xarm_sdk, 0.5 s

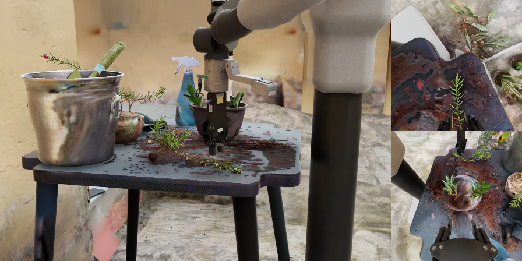R 327 -248 245, -6 66 -75, 100 1 -7, 39. L 310 213 51, 0 0 -100, 55 84 0, 27. Camera 244 1334 323, 10 -97 -20, -99 -10 0
right.set_servo_cartesian([326.9, -248.4, 245.2, -174.7, -41.5, 87.2])
right.set_gripper_position(474)
left.set_servo_cartesian([310.0, 213.1, 50.8, -179.9, 0.2, 146.9])
left.set_gripper_position(331)

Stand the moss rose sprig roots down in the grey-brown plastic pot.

right.set_servo_cartesian([328.8, -249.8, 247.9, -175.0, -41.6, 86.6])
right.set_gripper_position(482)
left.set_servo_cartesian([311.4, 213.7, 48.7, -180.5, 0.2, 146.4])
